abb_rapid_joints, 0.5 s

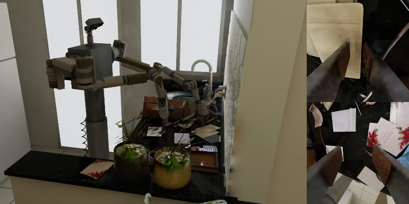R joints 0 61 -77 -75 -71 -150, 583 -166 210, 3 40 -91, 28 -88 -38, 49. L joints 16 84 -38 -76 63 90, 727 228 27, 25 -7 -97, -79 56 -25, 21. Camera 1034 -1614 872, -32 88 -34, 94 34 0
T_ROB_R: MoveAbsJ [0.0,61.1,-77.5,-75.0,-71.0,-149.9], vmax, fine, tool0;
T_ROB_R: g_MoveTo 49.0;
T_ROB_L: MoveAbsJ [15.7,83.7,-38.1,-76.5,62.6,89.7], vmax, fine, tool0;
T_ROB_L: g_MoveTo 20.9;

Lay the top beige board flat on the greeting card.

T_ROB_R: g_MoveTo 50.0;
T_ROB_L: MoveAbsJ [16.2,83.9,-37.7,-76.3,62.2,89.9], vmax, fine, tool0;
T_ROB_L: g_MoveTo 20.7;
